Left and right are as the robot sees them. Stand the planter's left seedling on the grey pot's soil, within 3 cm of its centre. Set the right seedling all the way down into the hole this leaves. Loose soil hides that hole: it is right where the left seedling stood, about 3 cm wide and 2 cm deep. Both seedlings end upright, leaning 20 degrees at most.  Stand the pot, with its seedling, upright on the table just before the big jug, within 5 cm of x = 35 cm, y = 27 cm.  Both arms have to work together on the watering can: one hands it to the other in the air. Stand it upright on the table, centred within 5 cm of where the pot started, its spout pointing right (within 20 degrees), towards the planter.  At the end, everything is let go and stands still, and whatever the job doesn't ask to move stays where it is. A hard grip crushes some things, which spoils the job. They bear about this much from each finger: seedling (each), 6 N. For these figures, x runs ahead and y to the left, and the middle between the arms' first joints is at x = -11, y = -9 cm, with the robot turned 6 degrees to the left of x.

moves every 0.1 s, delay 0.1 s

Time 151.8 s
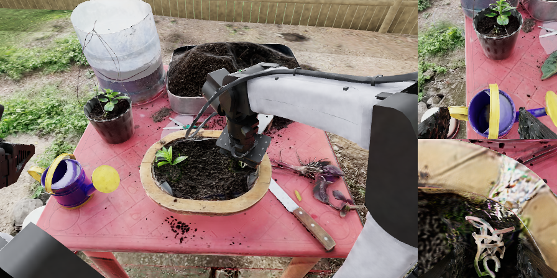C547 R520620340514597521587498451043 L412585326505555584598515485054

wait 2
R500500500500500500495
R500500500500500500495
R500500500500500500494
R500500499500500500494
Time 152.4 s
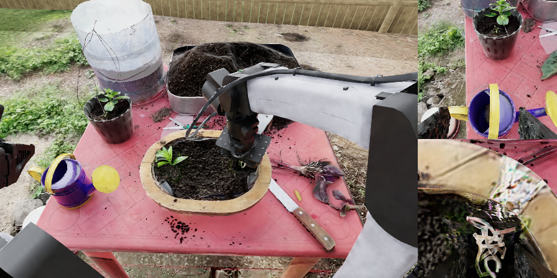C547 R520620340514597521587498451038 L412585326505555584598515485054

R500500499500500500494
R501500499500500500494
R500500499500500500494
R501500499499500500494
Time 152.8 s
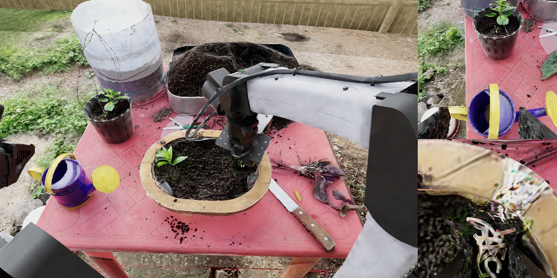C547 R520621341514597522587499451029 L412585326505555584598515485054

R501500499499500500494
R501500499499500500494
R501500499499500500494
R500500498499500500494
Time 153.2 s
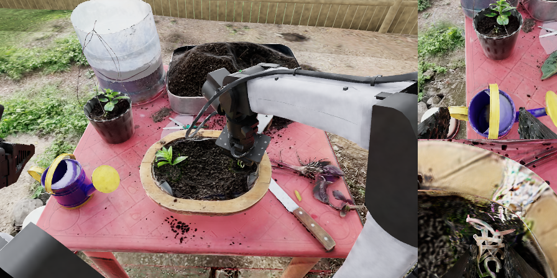C547 R520621341514597522587499451024 L412585326505555584598515485054

R500500498499500500495
R500500499499500500495
R500491499499500500507
R500483499
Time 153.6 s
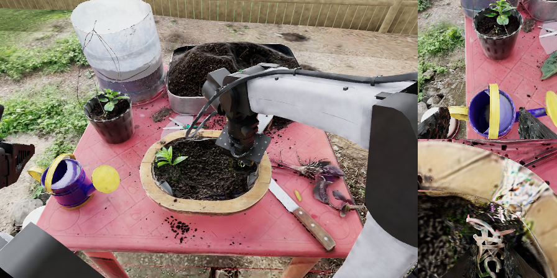C547 R520621341514597522587499451023 L412585326505555584598515485054

R503479502500505502500
R505477507502510505500
R508483511503516507500
R508488512503520509500
